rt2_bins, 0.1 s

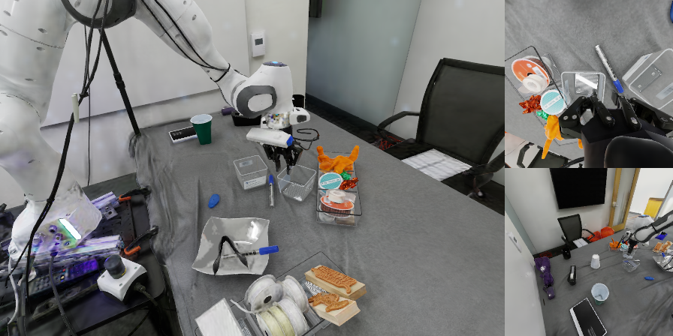R 644 -87 82, 4 -7 -100, -47 88 -8, 36. Camera 255 -726 608, 32 76 -57, 90 -43 -7

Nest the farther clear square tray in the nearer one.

0 127 128 128 128 128 128 145
